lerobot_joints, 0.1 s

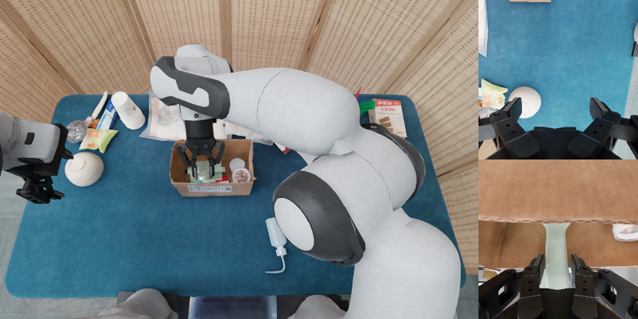R joints 16 41 21 -86 10 80 -16, 388 99 155, -76 -8 -64, 10 -99 0, 34. L joints 7 -37 16 -151 11 115 57, 321 396 292, -1 1 -100, -100 -6 1, 85. Camera 153 0 855, 37 0 -93, 3 -100 2
{"right_j1.pos": 15.9, "right_j2.pos": 40.9, "right_j3.pos": 20.8, "right_j4.pos": -85.8, "right_j5.pos": 10.2, "right_j6.pos": 80.4, "right_j7.pos": -15.9, "right_grip.pos": 40, "left_j1.pos": 7.1, "left_j2.pos": -36.6, "left_j3.pos": 16.0, "left_j4.pos": -151.3, "left_j5.pos": 10.8, "left_j6.pos": 115.2, "left_j7.pos": 56.8, "left_grip.pos": 100}

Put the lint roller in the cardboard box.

{"right_j1.pos": 15.8, "right_j2.pos": 40.7, "right_j3.pos": 20.5, "right_j4.pos": -86.1, "right_j5.pos": 10.3, "right_j6.pos": 80.3, "right_j7.pos": -16.2, "right_grip.pos": 0, "left_j1.pos": 7.1, "left_j2.pos": -36.6, "left_j3.pos": 16.0, "left_j4.pos": -151.3, "left_j5.pos": 10.8, "left_j6.pos": 115.2, "left_j7.pos": 56.8, "left_grip.pos": 100}
